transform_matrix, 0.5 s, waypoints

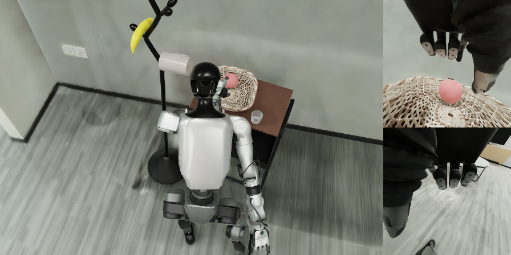R -360 -225 568, 18 -5 -98, 98 3 18, 91, tips -27 -51 133, -35 -166 122, -3 -86 83, 11 -91 81, 23 -97 75. L 275 -136 853, 42 -71 -56, 83 6 55, 61, tips -2 65 139, -3 143 138, 9 90 84, 21 92 80, 32 98 73. Camera -760 99 2098, 55 -4 -83, -7 -100 0
right matrix: -0.022 0.983 0.182 -0.360 0.998 0.033 -0.055 -0.225 -0.060 0.181 -0.982 0.568; gripper: 0.091; thumb: -0.027 -0.051 0.133; index: -0.035 -0.166 0.122; middle: -0.003 -0.086 0.083; ring: 0.011 -0.091 0.081; little: 0.023 -0.097 0.075
left matrix: 0.355 0.835 0.421 0.275 0.702 0.060 -0.710 -0.136 -0.618 0.547 -0.565 0.853; gripper: 0.061; thumb: -0.002 0.065 0.139; index: -0.003 0.143 0.138; middle: 0.009 0.090 0.084; ring: 0.021 0.092 0.080; little: 0.032 0.098 0.073

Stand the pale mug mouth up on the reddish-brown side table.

right matrix: -0.022 0.983 0.182 -0.360 0.998 0.033 -0.055 -0.225 -0.060 0.180 -0.982 0.568
left matrix: 0.096 0.696 0.712 0.300 0.590 0.536 -0.604 0.006 -0.802 0.478 -0.359 0.856; gripper: 0.059
